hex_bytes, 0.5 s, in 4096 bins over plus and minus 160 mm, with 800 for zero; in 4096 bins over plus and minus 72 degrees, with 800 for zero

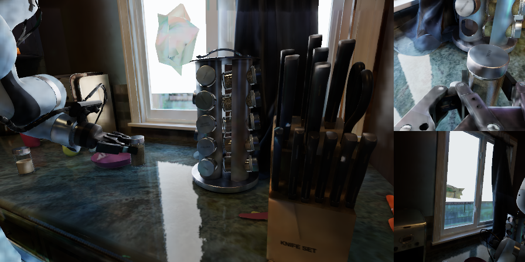R -194 182 556, 94 34 7, 7 -1 -100, 44. Camera 278, -1 24 97, 100 4 0

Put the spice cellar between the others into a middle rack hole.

7298098477FC7F4806F49
